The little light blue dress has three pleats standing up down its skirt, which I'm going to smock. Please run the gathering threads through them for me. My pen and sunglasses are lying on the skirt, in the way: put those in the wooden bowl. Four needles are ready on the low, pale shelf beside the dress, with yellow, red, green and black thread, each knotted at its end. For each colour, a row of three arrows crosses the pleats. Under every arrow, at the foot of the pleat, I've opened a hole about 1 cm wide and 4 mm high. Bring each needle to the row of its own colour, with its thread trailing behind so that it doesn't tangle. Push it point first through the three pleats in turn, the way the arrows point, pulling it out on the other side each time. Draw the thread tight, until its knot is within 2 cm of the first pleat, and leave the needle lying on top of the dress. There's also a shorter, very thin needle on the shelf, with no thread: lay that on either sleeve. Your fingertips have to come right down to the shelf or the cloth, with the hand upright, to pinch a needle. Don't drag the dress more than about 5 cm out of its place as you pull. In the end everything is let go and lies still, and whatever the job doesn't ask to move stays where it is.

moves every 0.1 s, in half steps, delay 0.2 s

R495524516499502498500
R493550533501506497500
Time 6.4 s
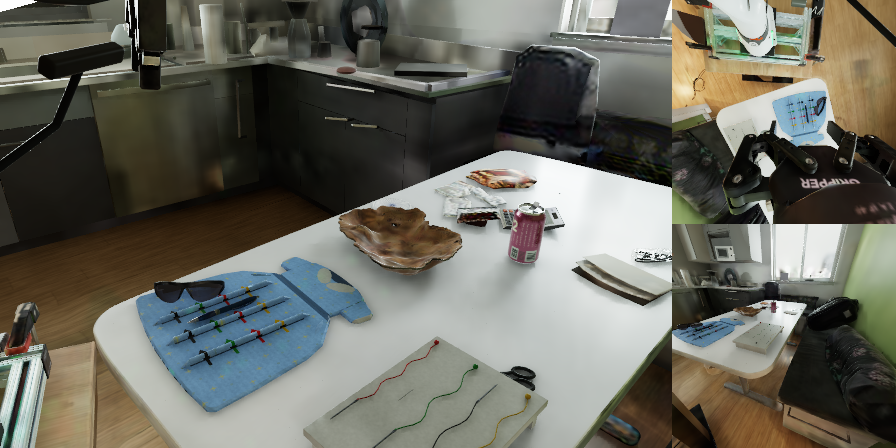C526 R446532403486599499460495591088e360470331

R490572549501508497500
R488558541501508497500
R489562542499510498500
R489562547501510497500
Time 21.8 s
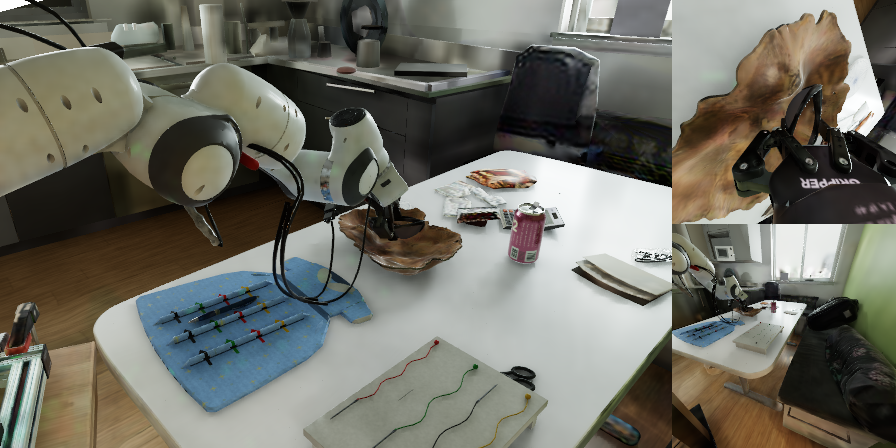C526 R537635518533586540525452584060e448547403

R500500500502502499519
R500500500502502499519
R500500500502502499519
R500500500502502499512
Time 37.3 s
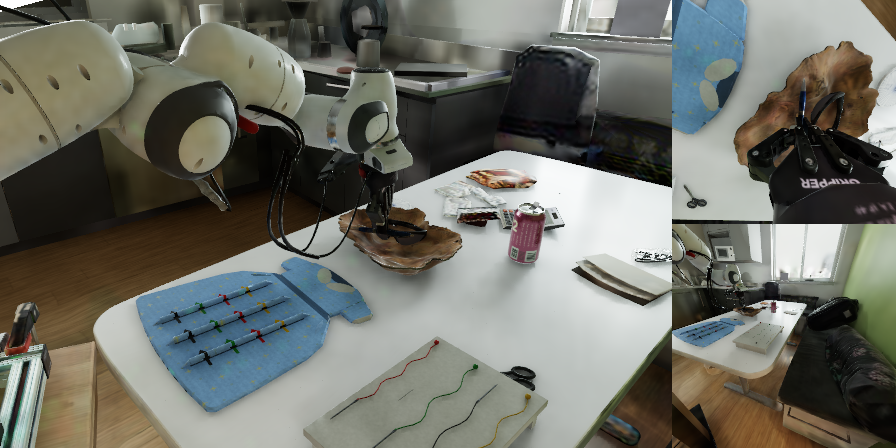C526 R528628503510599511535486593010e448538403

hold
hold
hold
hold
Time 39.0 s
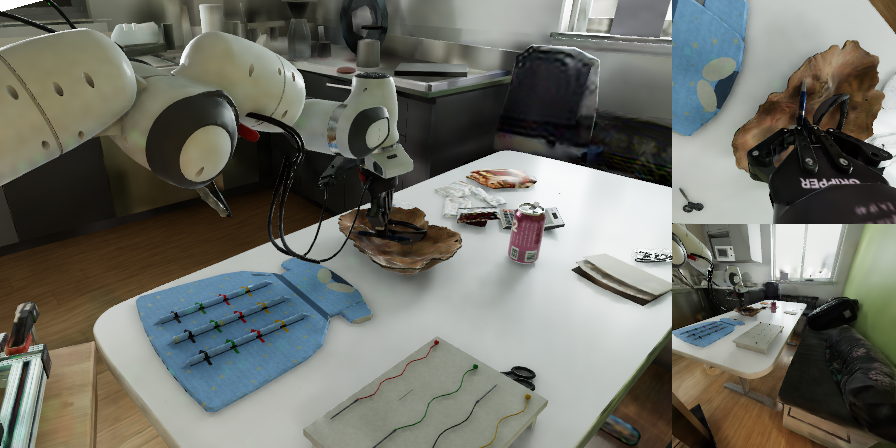C526 R528631503509599510534487593010e448541403

R500500500
hold
hold
R500498500500500500519e500498500
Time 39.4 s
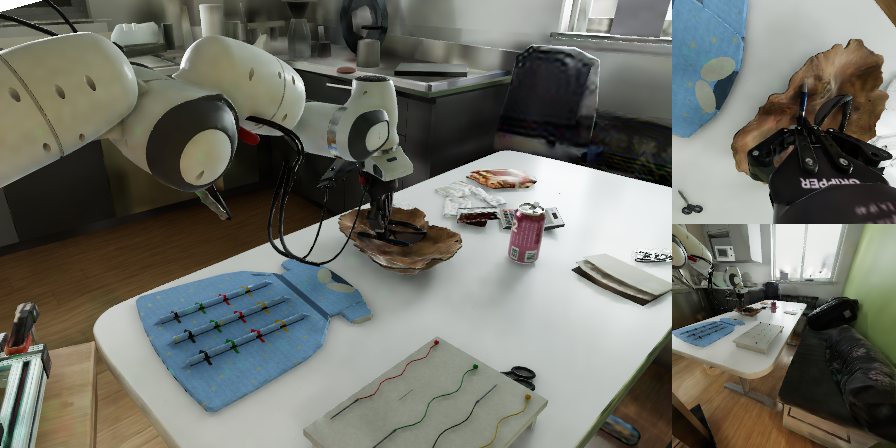C526 R528632502509599510535487593010e448542403

R500498500500500500519e500498500
R500498500500500500518
R500498500500500500509
hold
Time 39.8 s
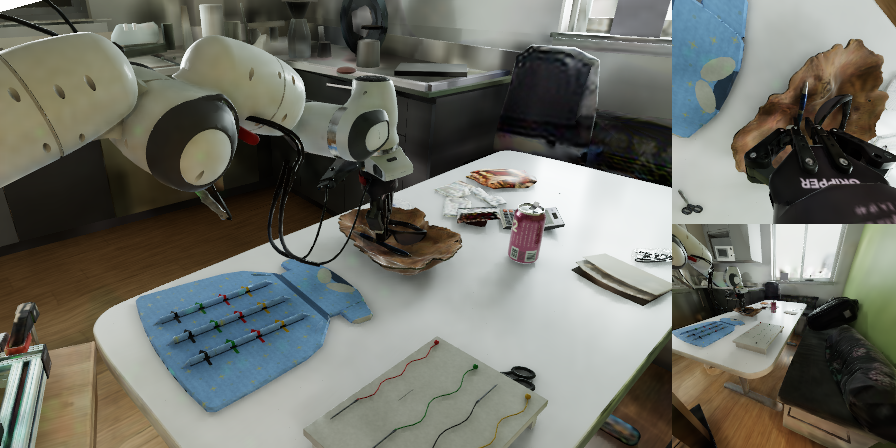C526 R527632502509599510535487593024e448542403

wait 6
R496468497
R494440494
R490414490
R486402483
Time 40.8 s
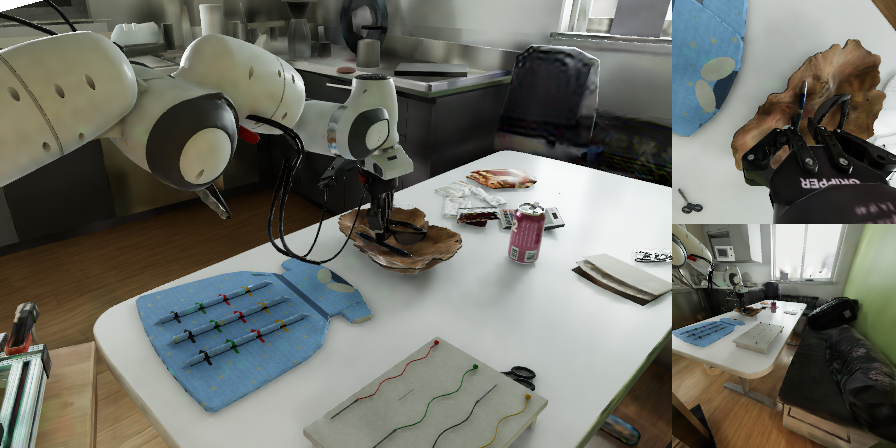C526 R528630503510599511534487593028e448540403

R494406439496490505500
R501416397494478506500
R503438376493472508492
R500454375495470507492
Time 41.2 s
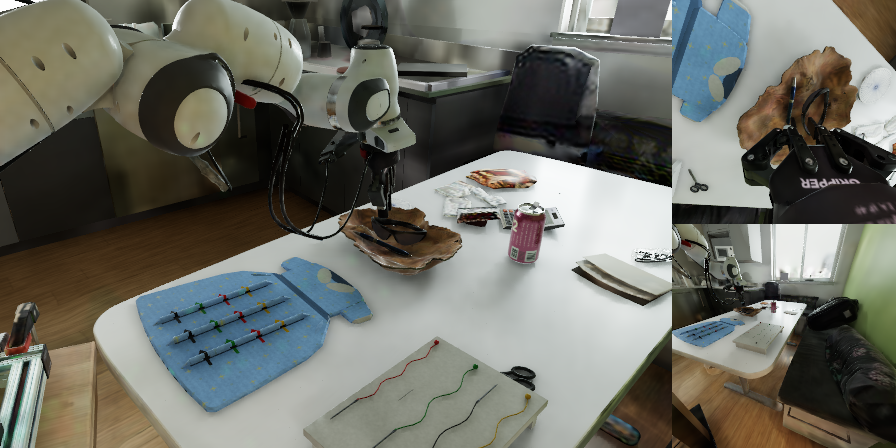C526 R529616502511599512531485594028e448529401

R491466384495470507494
R479482423497478506500
R478486430498478505500
R480488429499476503500
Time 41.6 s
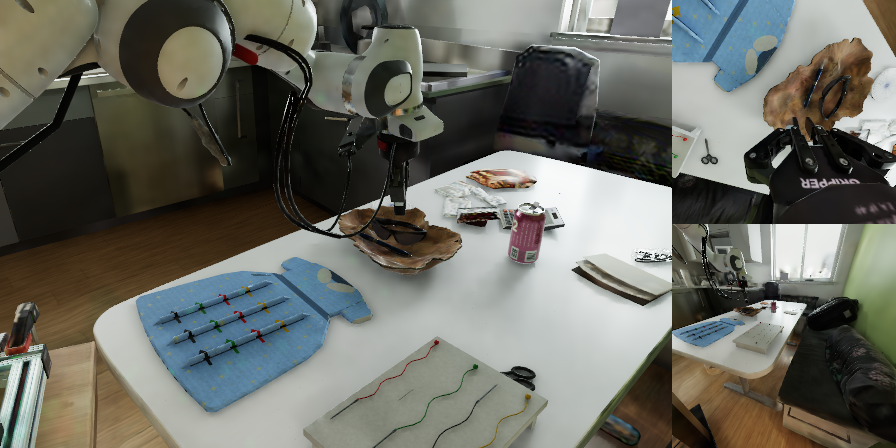C526 R534608484508599509519489598020e451514391

R487486418499472503500
R489486433499478503500
R491484430499478503500
R493484429499476503500
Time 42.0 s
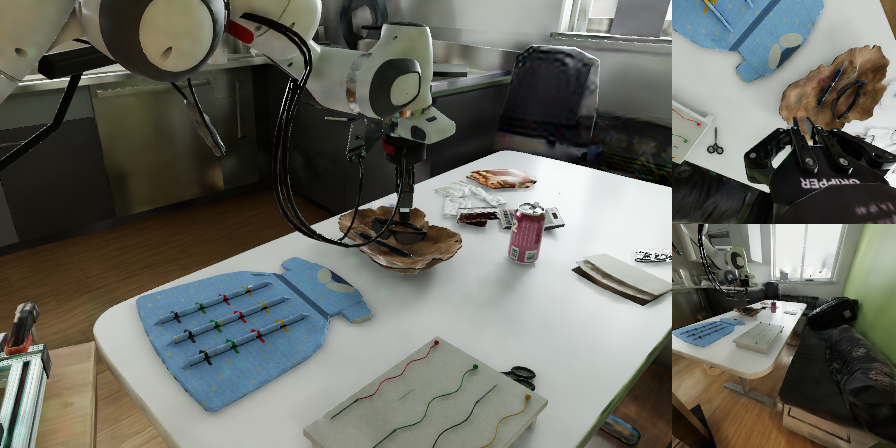C526 R535607473505600508509491599020e452506385

R493484420499472503500
R490486439501478502500
R492486436501478502500
R493484433501476502500
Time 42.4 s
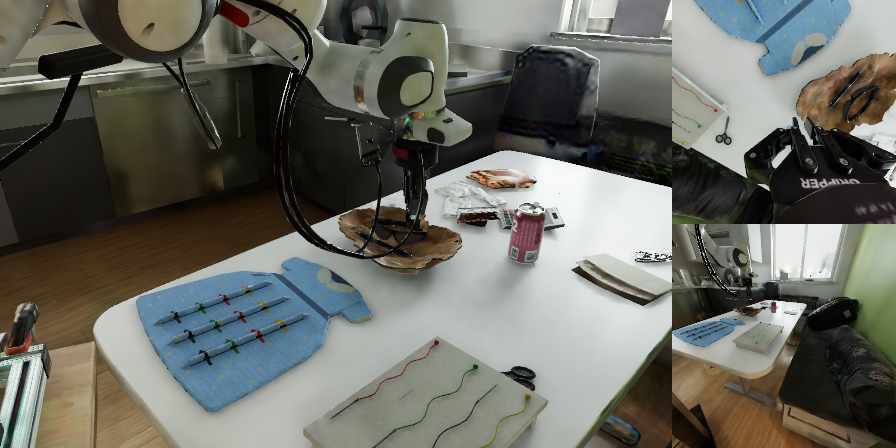C526 R538605461503600507498493600020e452501378

R496484422499474503500
R494486442501480502500e487464468
R493484438500478500500e485464467
R494484435498476501500
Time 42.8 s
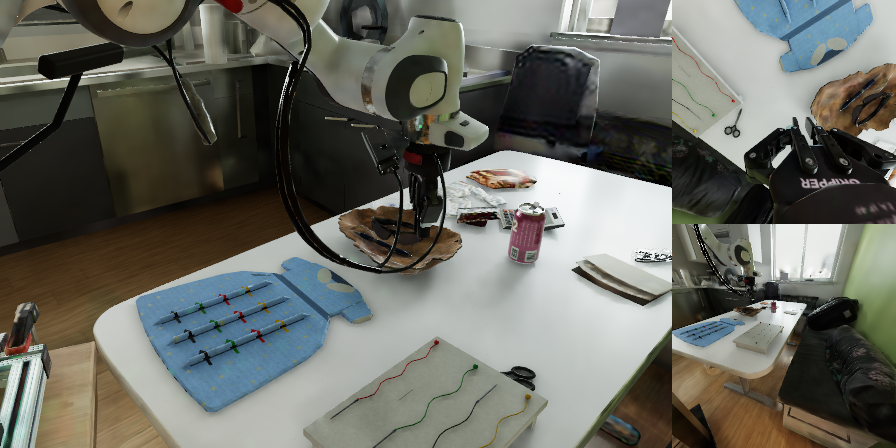C526 R540604450502600506488494599020e452497373

R500482420497472499500
R498486437497478499500
R498484433497478499500
R497484431498476501500
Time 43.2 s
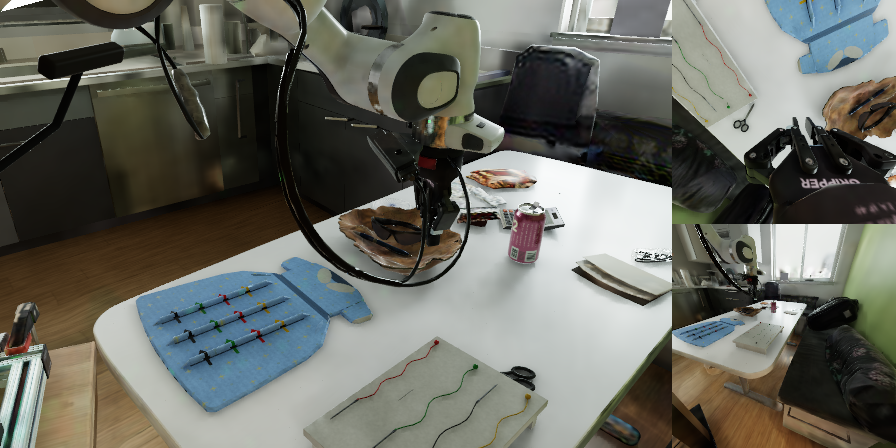C526 R542602439501600506477495597020e452494368

R498482421498472501500
R494484439498478501500
R495484437498478501500
R494484435498476501500
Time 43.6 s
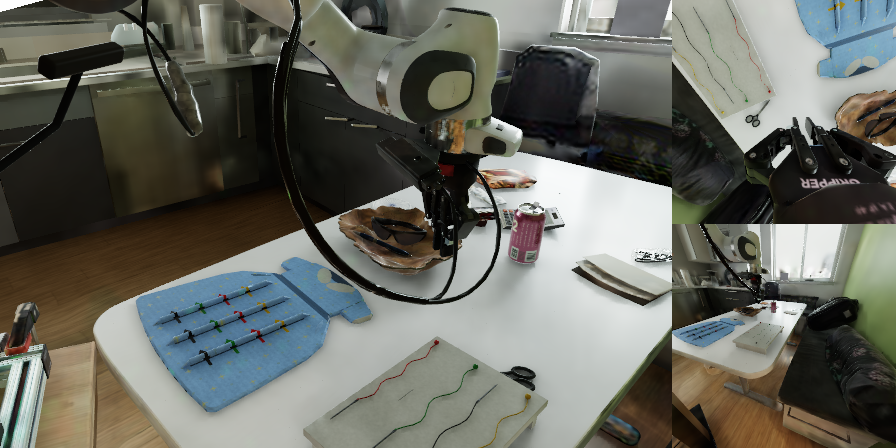C526 R545600428501600504467496594020e451491364

R496482425498472501500
R492484443498478501500
R492482439498478501500
R492482436496476502500
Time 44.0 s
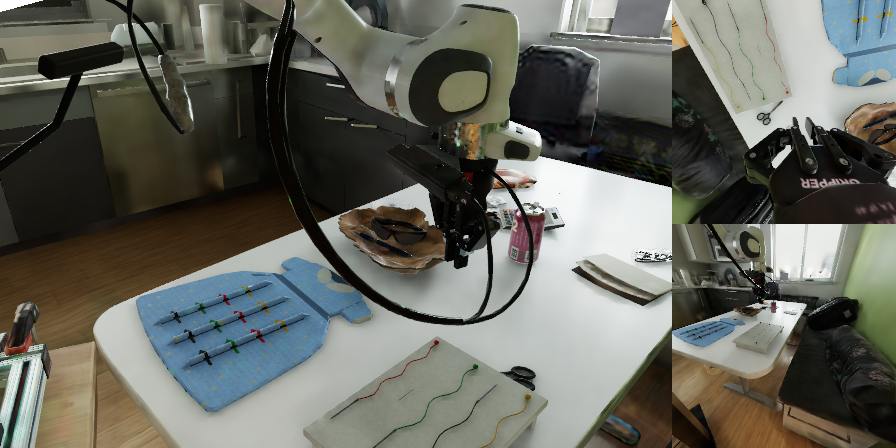C526 R547599416501600503457497590020e450489359

R496482429496474502500
R494484442496478502500
R493484449498480501500
R490486460498482501500
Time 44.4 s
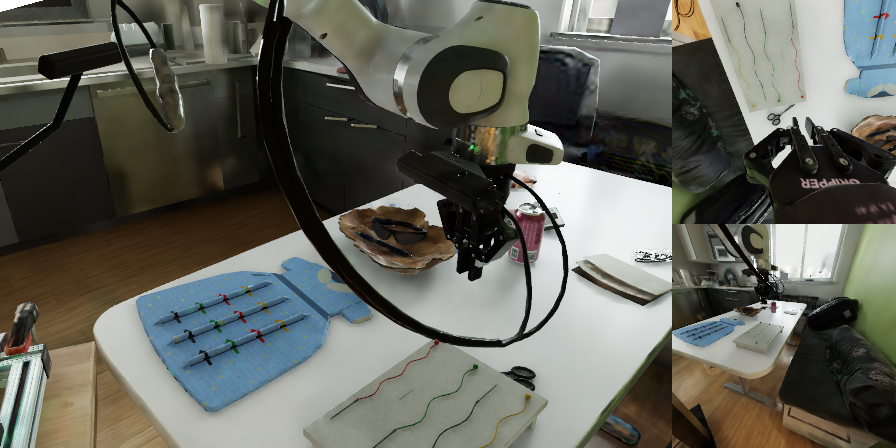C526 R549597405500600502449499586020e449487355

R490486465498482501500
R488488470498484501500
R489488476498486501500
R488490482498488501500
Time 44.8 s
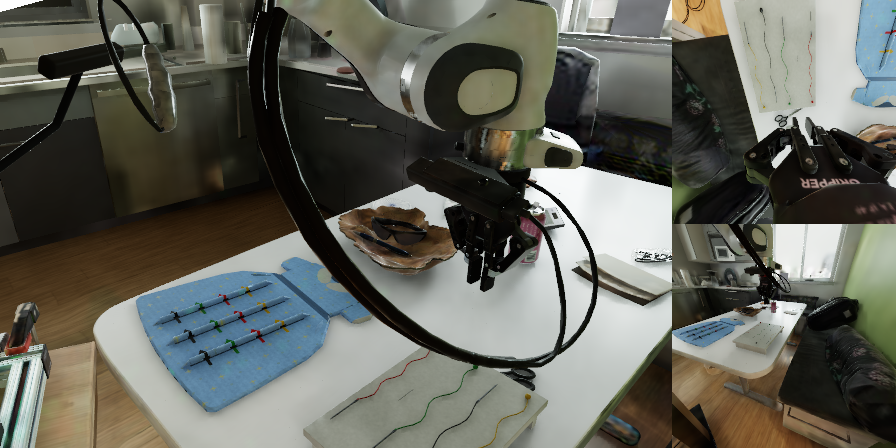C526 R551596397501600501442499582020e449486352

R488490486498490501500
R486490487496490502500
R488490486496490502500
R488490486498490501500
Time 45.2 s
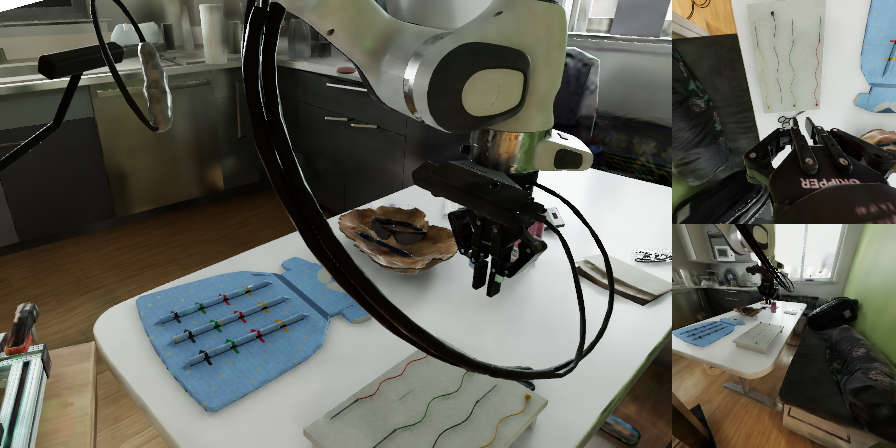C526 R552596394501600501439500579020e448485351

R490490490498492501500
R488492495498494501500
R487492500
R485492506
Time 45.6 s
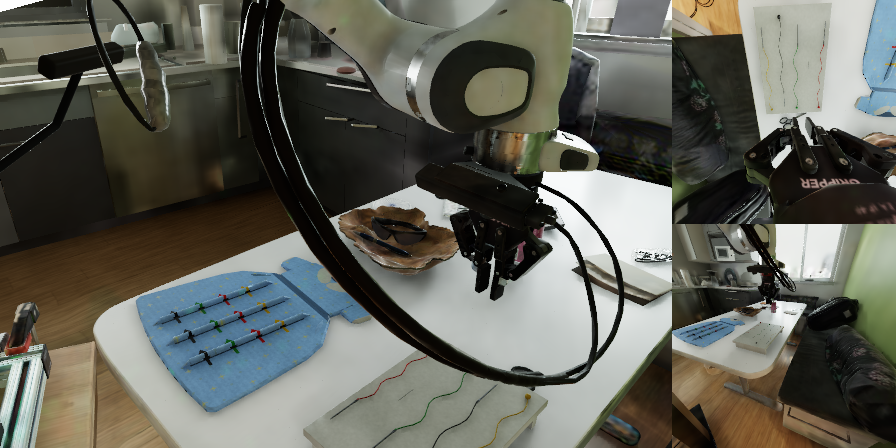C526 R552595391500600501437500578020e448485350

R485492506
R487492505
R489494501
R494496497
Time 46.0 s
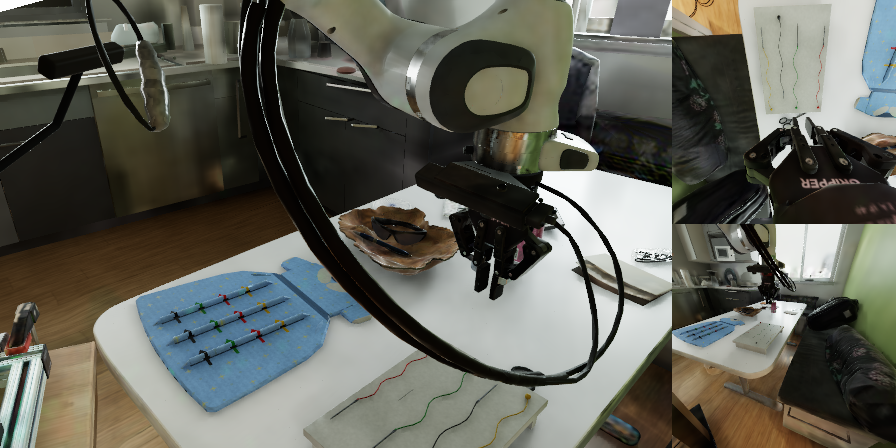C526 R551595392500600501437499577020e448485350

R497498495
R500500496
R501502497
hold
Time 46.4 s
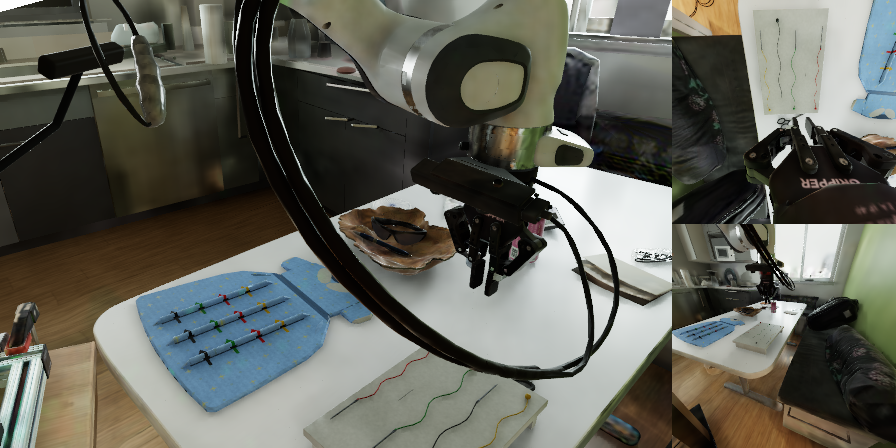C526 R550594392500600501436499577020e447484349

hold
hold
hold
R485524494
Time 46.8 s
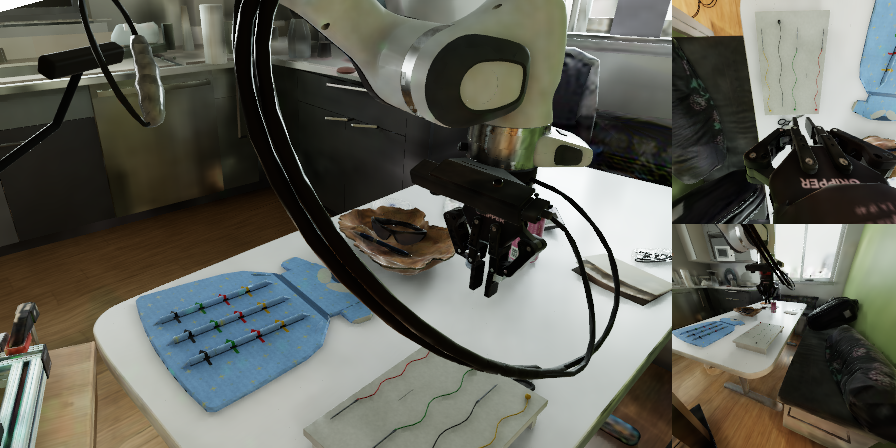C526 R550594391500600500435500576020e447484349

R469548489
R466552489
R457562484501498497500
R454564482
R459552484
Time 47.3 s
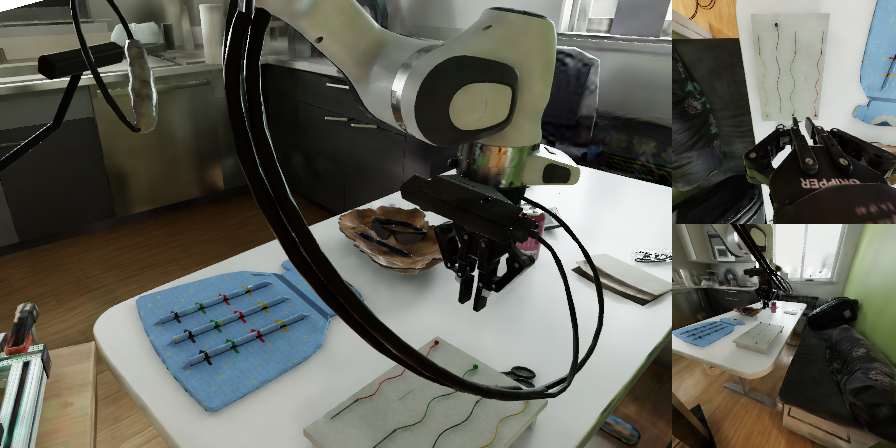C526 R546600390498600500435499576020e447484349

R456554483
R454558482
R461548483
R457554480500500496500
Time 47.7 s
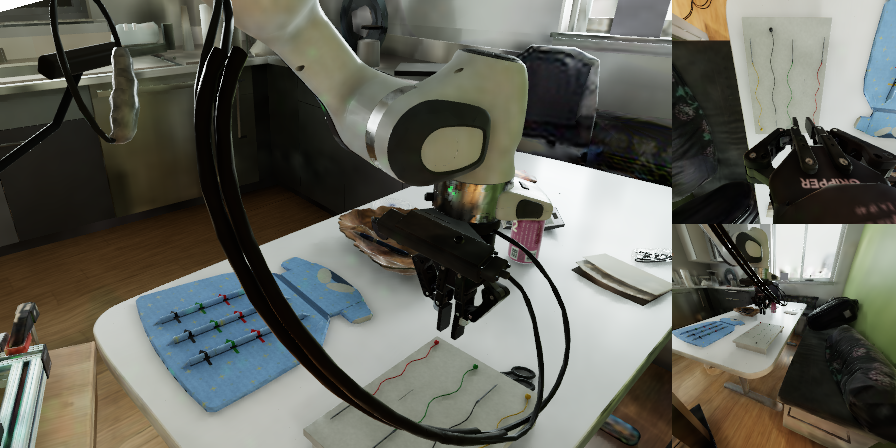C526 R539610388498600500434499575020e447483348

R459554479
R463550479
R469546480
R475538484
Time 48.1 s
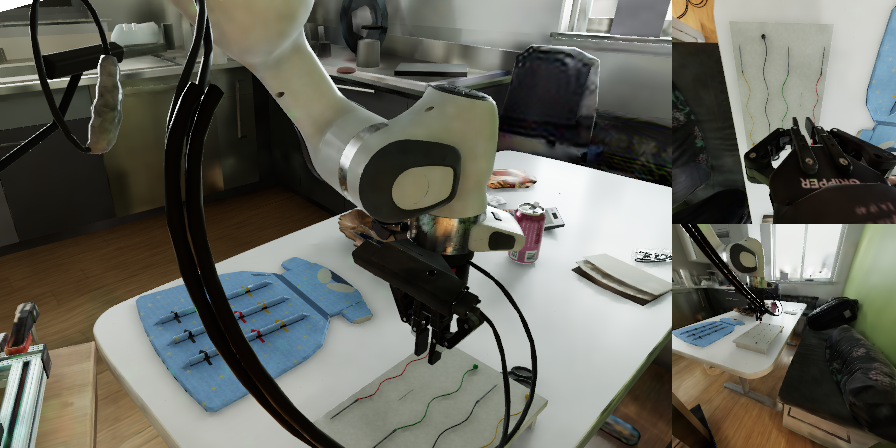C526 R532619386498600500433498574020e446483347

R483532486500502496500
R488528491
R493524492
R502522495500504496500
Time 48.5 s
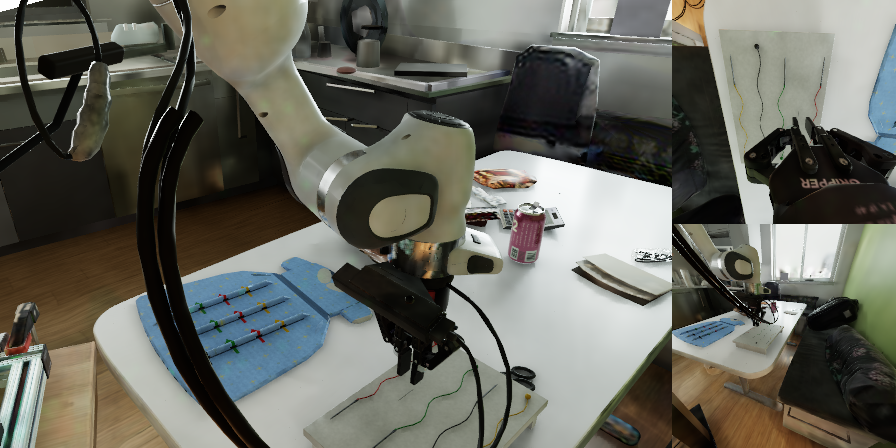C526 R526624384498600500432499573020e447483347

R505522497500504496500
R508524498500504496500
R509528500502504495500
R510530501503504496500
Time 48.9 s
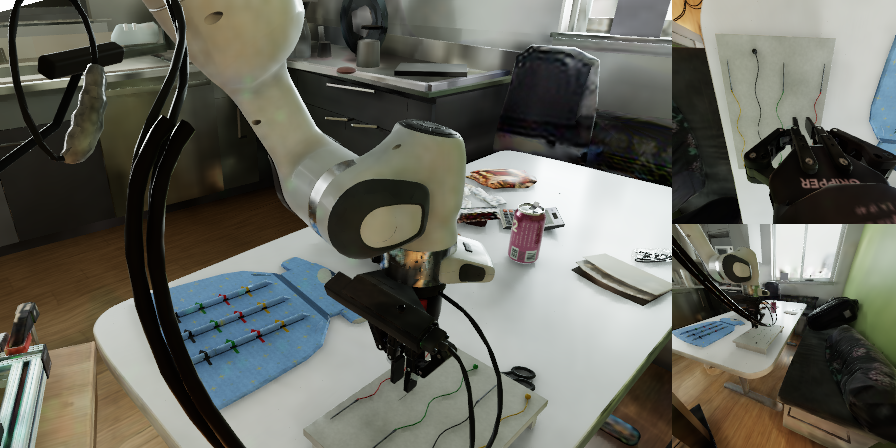C526 R525627383498600499432499573020e447483347

R511526503
R514520504
R514516504
R515512503
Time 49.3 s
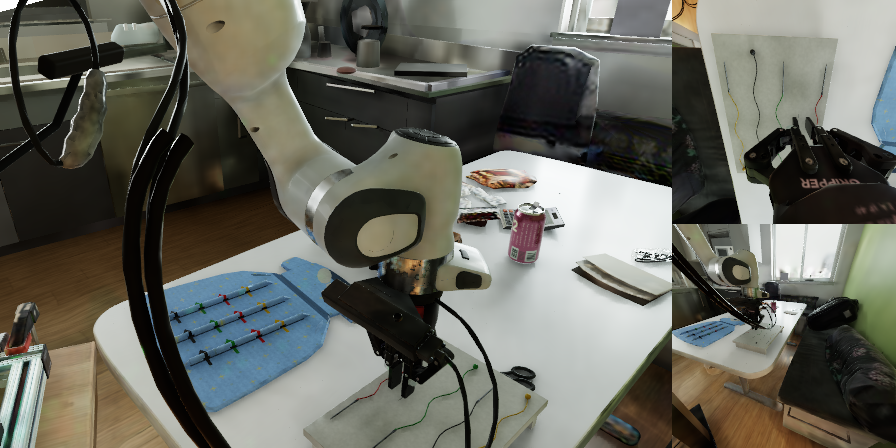C526 R524629383498600500432499573020e447484347

R515512503
R515512503
R513512502
R511510503
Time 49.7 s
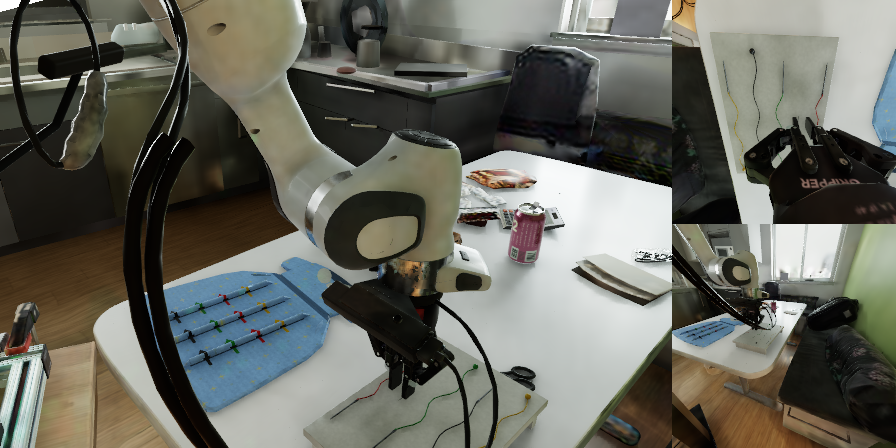C526 R524629383499600500432499573020e448484347

R509504504
R508500502
R505498502
hold
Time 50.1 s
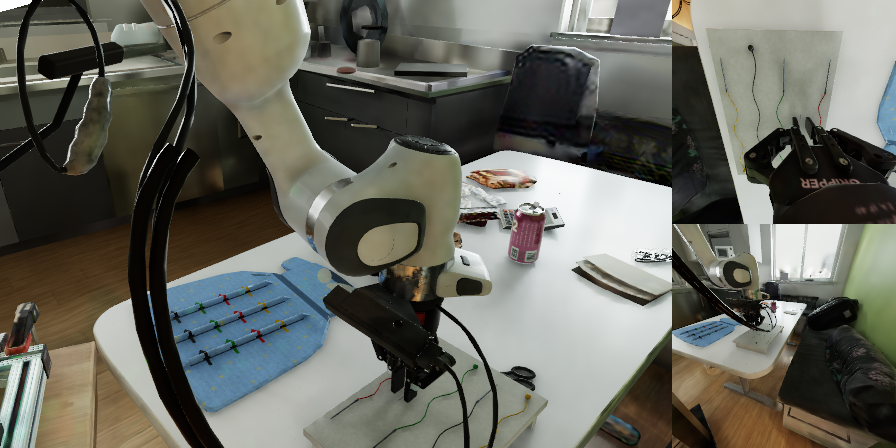C526 R525631383500600501433499574020e449485347

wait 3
R497502499
R495506498
R495508498
R497508499
R497506499
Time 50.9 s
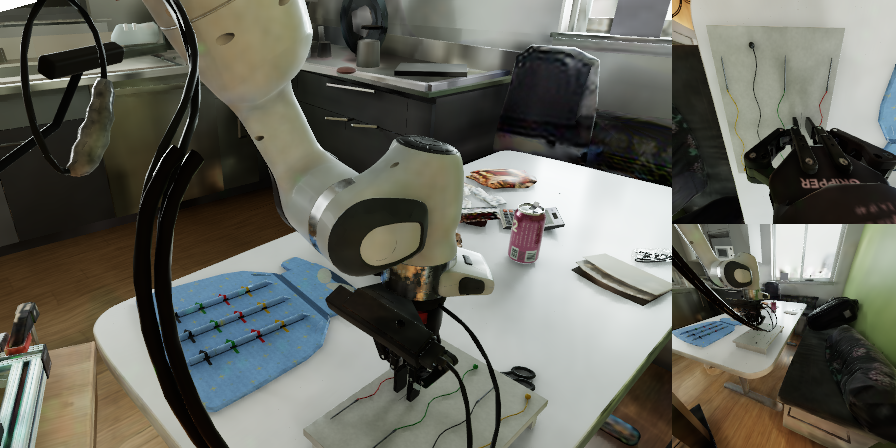C526 R526631383500600501433500574020e449485347

R500506500
R500506500
R501506502
R501504502
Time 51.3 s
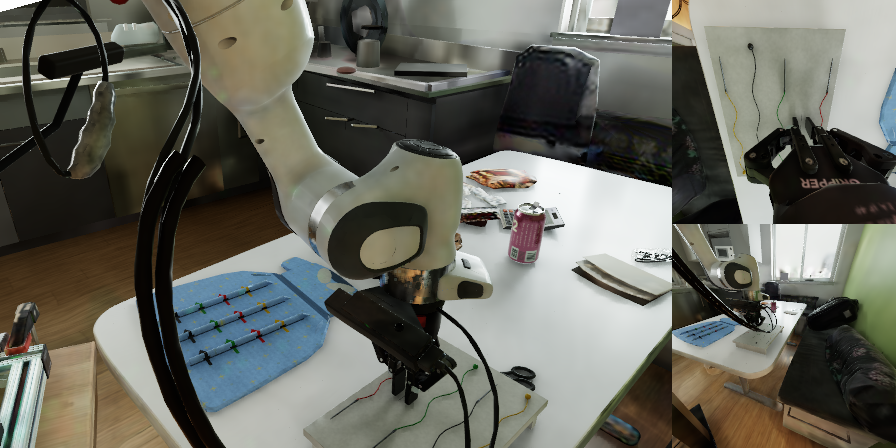C526 R525632383499600500433499574020e450486347

R504502503
R504502503
R504502503
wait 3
R501502502500500500480
R500502500500500500480
